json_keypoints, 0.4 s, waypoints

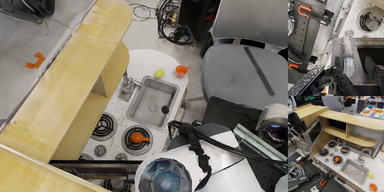R 414 161 365, 9 -22 -97, 92 40 0, 48. Camera 377 313 1044, 21 -45 -87, -91 -42 0
{"arm": {"points": [402.4, 188.0, 481.8, 382.5, 147.6, 365.6, 444.7, 174.5, 365.3]}}

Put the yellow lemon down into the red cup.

{"arm": {"points": [389.9, 181.3, 567.1, 371.1, 140.4, 450.9, 432.5, 168.5, 450.6]}}
